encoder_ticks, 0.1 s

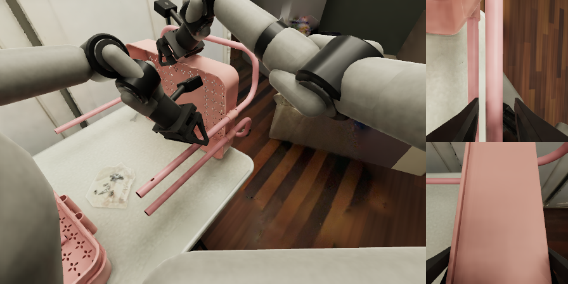R joints -64 -16 -26 -53 20 59 -23, 672 174 271, 45 56 -70, 77 -64 -2, 74. L joints -64 66 -61 -118 102 56 -3, 411 91 190, 6 -59 -81, -55 -69 46, 35. Torso joints 484. Base. Camera 65 58 530, 71 0 -71, -1 -100 -2
1323,1861,1758,1440,2278,2723,1788,74,1322,2797,1355,708,3213,2685,2012,35,484,0,0,2048

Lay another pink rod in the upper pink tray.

1330,1860,1760,1451,2271,2711,1790,33,1322,2795,1354,711,3212,2685,2015,0,484,0,0,2048
